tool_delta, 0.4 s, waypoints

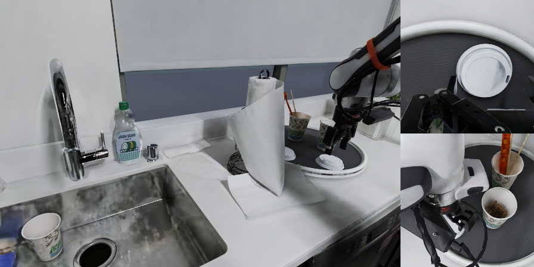R 493 365 685, 0 100 -2, -86 -1 -50, 84. Camera 437, 1 41 91, 100 -3 0

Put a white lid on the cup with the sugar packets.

R494499531501499500500
